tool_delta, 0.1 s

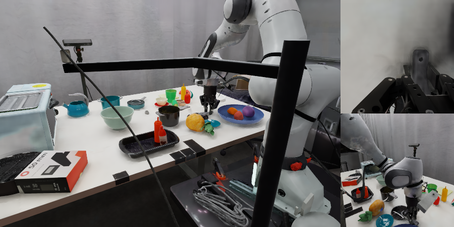R 227 473 1187, 0 100 0, 63 0 -77, 34. Camera 485, 0 38 93, 100 0 0

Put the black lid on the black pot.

R499502498500499500466
